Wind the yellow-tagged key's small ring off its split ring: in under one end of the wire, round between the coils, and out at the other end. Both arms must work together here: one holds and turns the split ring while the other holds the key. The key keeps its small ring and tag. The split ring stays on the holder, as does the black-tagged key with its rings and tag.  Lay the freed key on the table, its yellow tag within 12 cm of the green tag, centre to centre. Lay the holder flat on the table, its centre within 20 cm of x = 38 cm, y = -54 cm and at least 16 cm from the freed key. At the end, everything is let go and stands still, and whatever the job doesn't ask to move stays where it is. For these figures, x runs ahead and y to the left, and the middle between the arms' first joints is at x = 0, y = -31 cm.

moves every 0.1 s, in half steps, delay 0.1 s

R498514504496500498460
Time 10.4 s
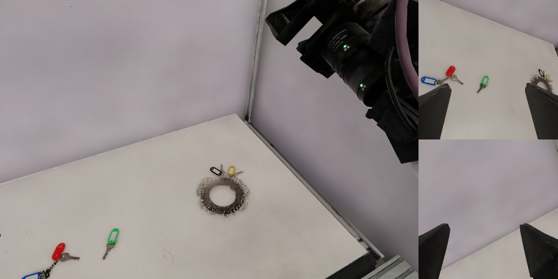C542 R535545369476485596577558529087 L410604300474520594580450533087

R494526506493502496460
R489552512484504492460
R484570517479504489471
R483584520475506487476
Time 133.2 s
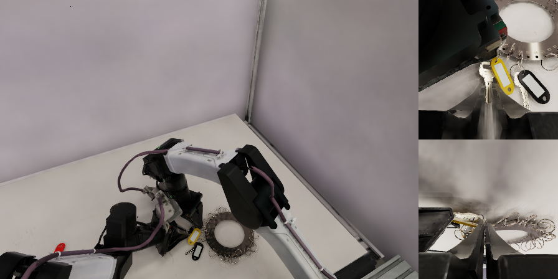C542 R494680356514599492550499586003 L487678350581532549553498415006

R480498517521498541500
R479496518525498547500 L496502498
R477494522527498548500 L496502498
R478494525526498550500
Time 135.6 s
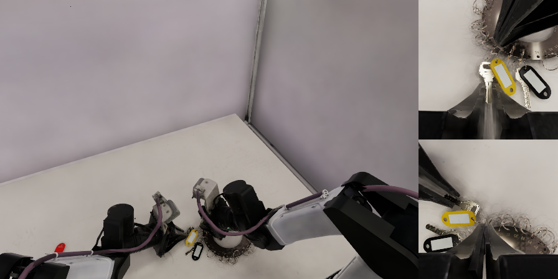C542 R495675355426553542549499587003 L485678350580533551554498416006

R500512509 L506500497
R500512509 L506500497
R501512507 L504500497
R501512507
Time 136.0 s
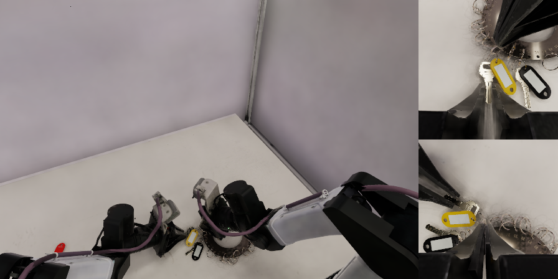C542 R495675355426552542549499587003 L485678350580533551554498416006

R500512504
R501510503
R504512500
R504512500
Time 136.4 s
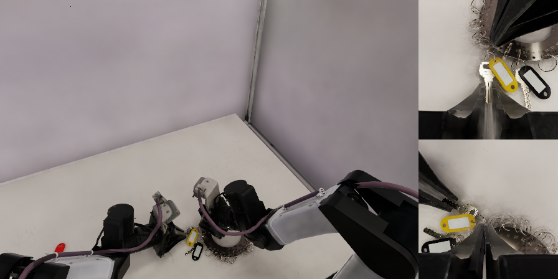C542 R494675356425551542549500587003 L485678350580533550554498416006

R504512500
R504512500
R504512500
R504512500
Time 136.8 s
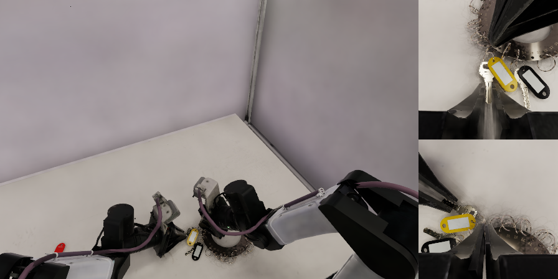C542 R494675356425551542549500587003 L485678350580533550554498416006

R504512500
R504512500
R504512500
R504506500 L502500501
R504500500 L503500504
R504496500 L502500505
R504492500 L502500505
R504490500 L501500507
R503488499 L502500508
R508496498492502489514 L502500510
R512504495486502479514 L502500510
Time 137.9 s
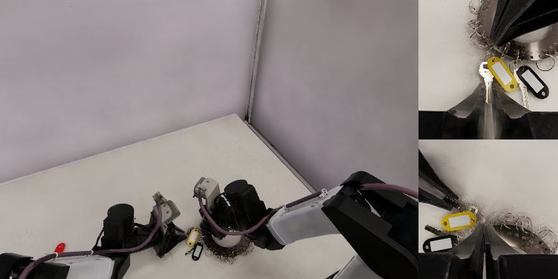C542 R495675355426552542549500587003 L485678349580533550553498415006

R512506495478502468511 L502500510
R510504494474502459500 L502498510
R508500493474500455500 L501498512
R506498494478498452500 L501498512
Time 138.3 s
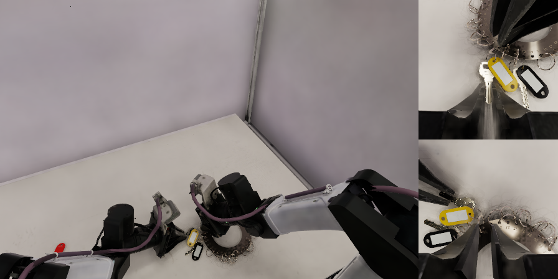C542 R497676355436568537552503585016 L485678349580533549553497415006

R501494494479494455500 L500500509
R497488494481494456500 L500504504
R493484496480494457500 L499508502
R493482496481494458500 L499508502
